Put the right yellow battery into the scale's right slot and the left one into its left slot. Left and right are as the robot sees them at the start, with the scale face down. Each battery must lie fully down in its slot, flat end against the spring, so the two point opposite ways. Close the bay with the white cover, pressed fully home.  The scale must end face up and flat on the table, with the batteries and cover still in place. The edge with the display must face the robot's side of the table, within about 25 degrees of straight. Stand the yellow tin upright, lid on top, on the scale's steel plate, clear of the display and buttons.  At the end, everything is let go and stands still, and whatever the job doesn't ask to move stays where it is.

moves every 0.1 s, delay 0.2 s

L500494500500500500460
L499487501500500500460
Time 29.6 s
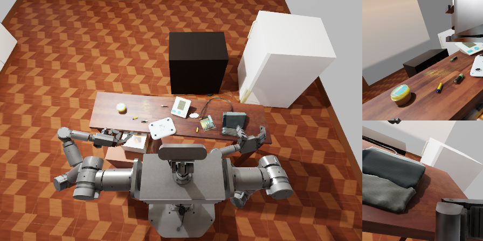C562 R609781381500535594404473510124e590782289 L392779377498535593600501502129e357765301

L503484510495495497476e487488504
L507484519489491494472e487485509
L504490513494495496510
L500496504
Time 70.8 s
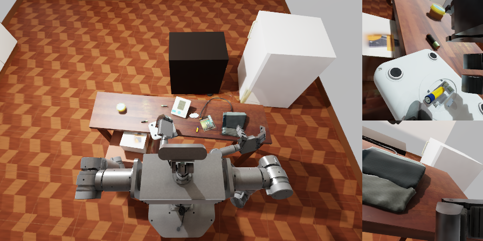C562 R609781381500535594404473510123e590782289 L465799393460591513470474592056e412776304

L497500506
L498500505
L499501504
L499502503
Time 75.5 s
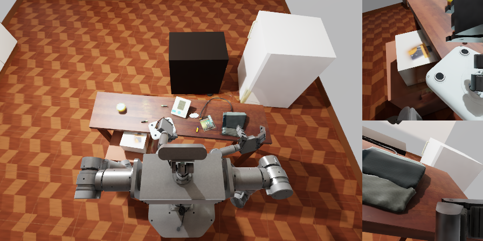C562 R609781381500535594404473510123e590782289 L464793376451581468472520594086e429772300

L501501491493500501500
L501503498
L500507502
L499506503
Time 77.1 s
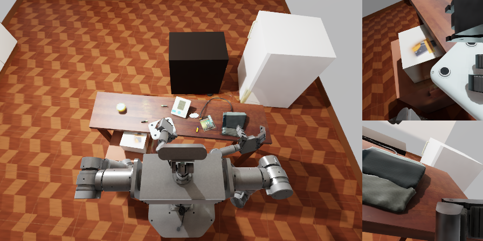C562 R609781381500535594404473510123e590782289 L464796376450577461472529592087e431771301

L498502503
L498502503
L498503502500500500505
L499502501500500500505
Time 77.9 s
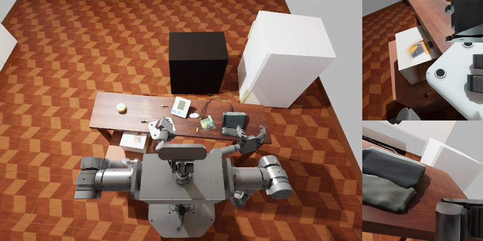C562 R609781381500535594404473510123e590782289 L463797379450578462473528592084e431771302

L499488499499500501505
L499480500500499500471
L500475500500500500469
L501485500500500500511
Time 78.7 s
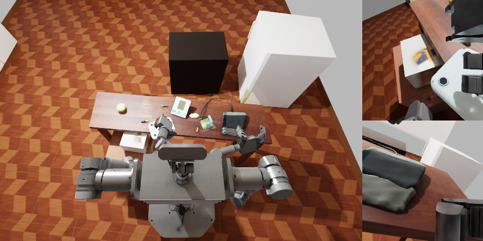C562 R609781381500535594404473510123e590782289 L462789378450577461472528592056e434769305

L514499520504505497500e499499506
L526497533508509494500e498498510
L534495540509510492500e498497512
L534493540509510491500e499496514
L529492533508509492500e498497511
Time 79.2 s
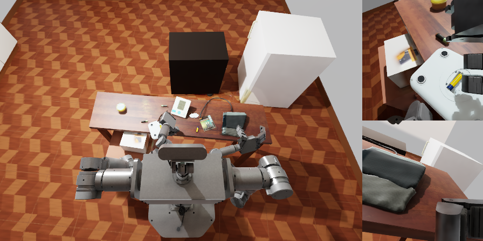C562 R609781381500535594404473510123e590782289 L472788391452583474484521596057e434768308

L518494520505506495500e499498507
L507498507502502498500e499499502
hold
hold
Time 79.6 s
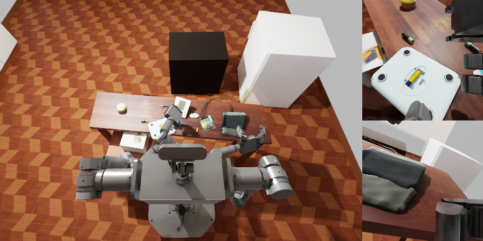C562 R609781381500535594404473510123e590782289 L480786400457589484494515599057e433767311

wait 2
L496501494499499501500e500501497
L487505479496496504500e501503490
L477509463493493508500e502505483
L470509451491490509500e502505479
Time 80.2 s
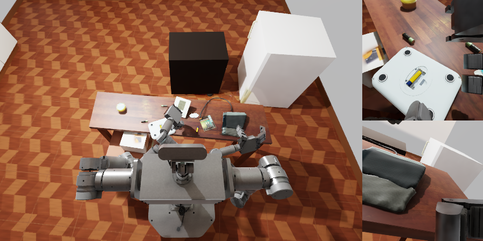C562 R609781381500535594404473510123e590782289 L478787396455587481491516598057e433768309

L468507448491489508500e502505478
L472505454492491507500e502504480
L482503470494494504500e501502488
L494501489498497501500e501500496
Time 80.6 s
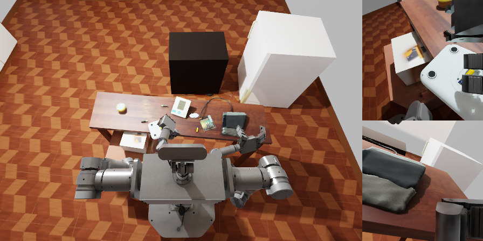C562 R609781381500535594404473510123e590782289 L467789378449579465476526594057e434769303

hold
hold
hold
hold
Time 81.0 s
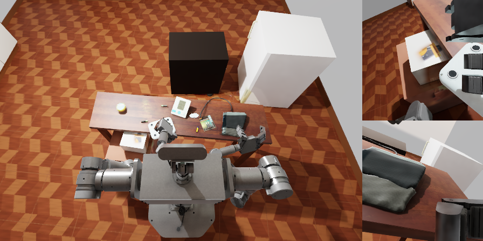C562 R609781381500535594404473510123e590782289 L463790372449577460472529592057e434770300

L500501500500500500518
L500502500500500500518
L500502500500500500508
L500502500
L500502500500500500519
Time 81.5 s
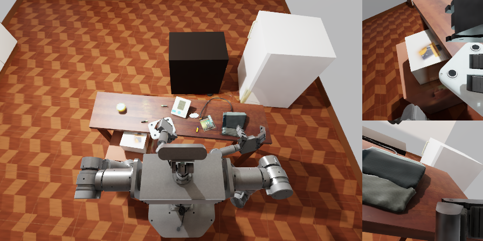C562 R609781381500535594404473510123e590782289 L464790372450577460472529592073e434770300

L500503500500500500518
L500503500500500500507
L500502500
hold
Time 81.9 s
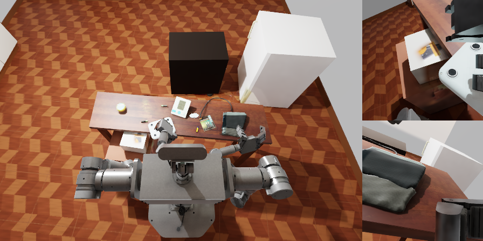C562 R609781381500535594404473510123e590782289 L464791373450577460472529592090e434770300

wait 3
L501503503
L501504506
L501504507
L502505508
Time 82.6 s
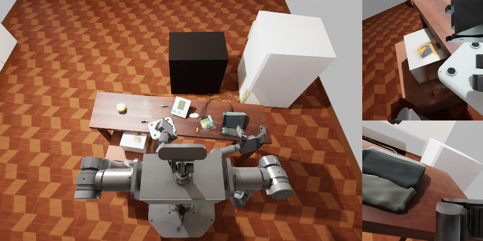C562 R609781381500535594404473510123e590782289 L464792374449577460472529592090e434770300

L500503506
L499502504
L499502503
L499501504
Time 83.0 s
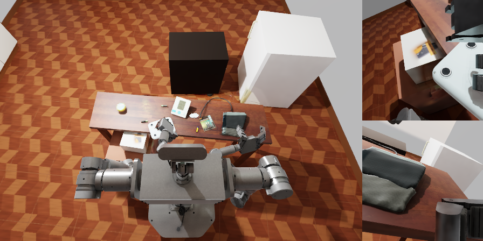C562 R609781381500535594404473510123e590782289 L464794376450577460472529592090e434770301

L499502504
L499502503
L499502502
L499503503
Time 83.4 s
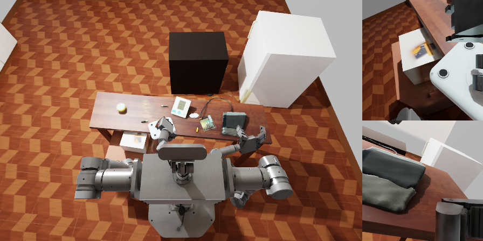C562 R609781381500535594404473510123e590782289 L464795377450577460472529592090e433770302

L499503503
L499503503
L499503503
L499503502
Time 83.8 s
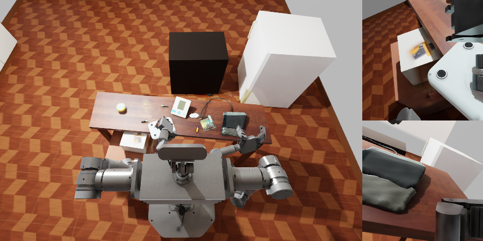C562 R609781381500535594404473510123e590782289 L463796379450577461472528592089e433770302

L499502503
L499503503
L499503503
L499502503
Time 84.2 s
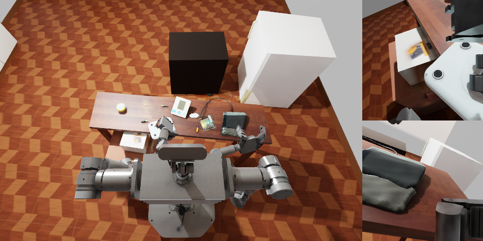C562 R609781381500535594404473510123e590782289 L464796380450577461472528592087e432770303

L499501501
L499501500
hold
hold
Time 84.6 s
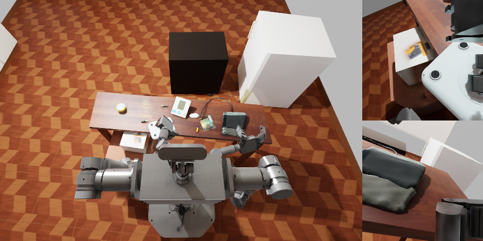C562 R609781381500535594404473510123e590782289 L464797381450578461472528592086e432770303

L499494500
L499487500
L499481500500501500470
L500475500500501500469
L501485500500500500510
L501497500
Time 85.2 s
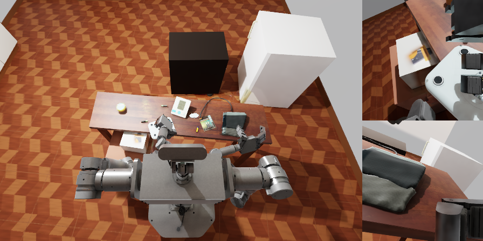C562 R609781381500535594404473510123e590782289 L462791381449577461473528592053e433769304

hold
hold
L504500505501501499500e500499501
L514499517504505497500e500499504
L525498530507509494500e499499508
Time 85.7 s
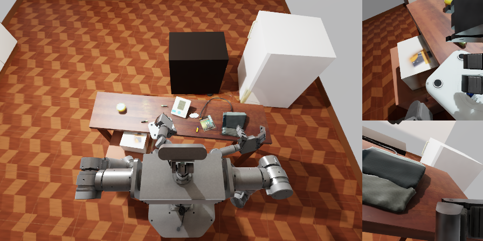C562 R609781381500535594404473510123e590782289 L463788381449577462473528592056e435768306

L532496536509510492500e498498510
L533494535509510491500e498498510
L527493529508509492500e498498509
L517494518505505495500e499499506
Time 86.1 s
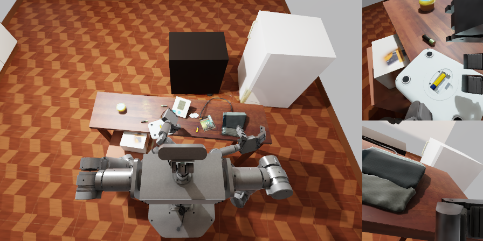C562 R609781381500535594404473510123e590782289 L476787396454586479490518598057e434768309

L506498507502502498500e500499503
L501500502
hold
hold
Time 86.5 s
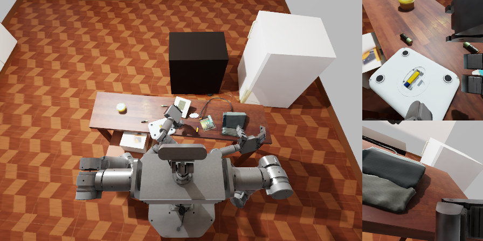C562 R609781381500535594404473510123e590782289 L480786401457589485495514599057e434767311

hold
L501500500e501499500
L502500502501498499500e502499500
L503500504502496497500e502499499
L504499506503495497500e502499499
L506499507504495496500e503499499
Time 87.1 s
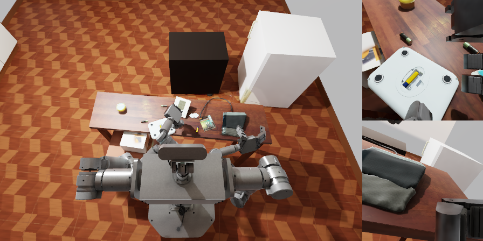C562 R609781381500535594404473510123e590782289 L480786401458590486493513599057e434767310

L510499507505496495500e503500497
L513498508506496495500e503499497
L517498507507497494500e503499497
L521498505508499494500e503500496
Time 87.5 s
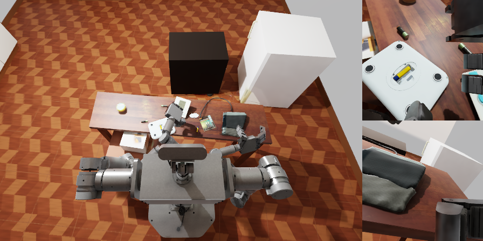C562 R609781381500535594404473510123e590782289 L485785405468594489486506599057e435767309

L525499503507501494500e504499496
L529500501507503494500e504499497
L533502497506505494500e504499497
L535505493505507495500e504499497
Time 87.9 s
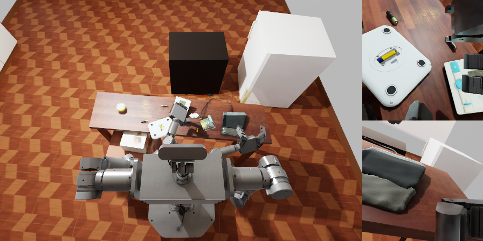C562 R609781381500535594404473510123e590782289 L496785407479598500486497599057e437766308

L537507489503508495500e504499497
L536509486502509496500e504498497
L534511484501509497500e503499497
L530512483500509498500e503499498
